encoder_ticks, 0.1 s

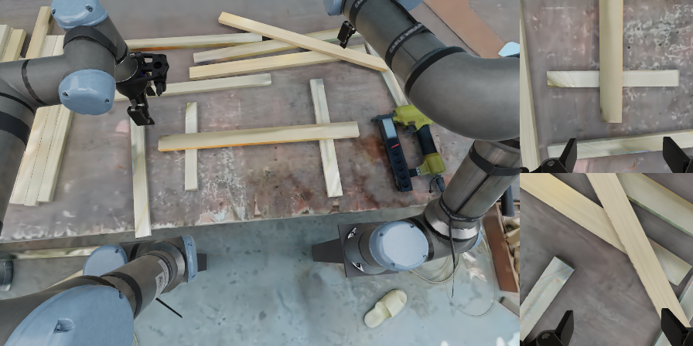R joints -80 -115 -82 -73 90 -27, 667 -373 170, 0 0 -100, 60 -80 0, 88. L joints -86 -78 -111 -81 90 93, 407 248 251, 0 0 -100, -100 0 0, 87. Camera -3 -24 895, 30 -1 -95, -8 -100 -1
1137,740,1114,1217,3072,1737,88,1067,1160,780,1132,3075,3111,87

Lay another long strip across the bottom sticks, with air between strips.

1183,585,1280,1205,3072,1614,88,1067,1160,780,1132,3075,3111,88
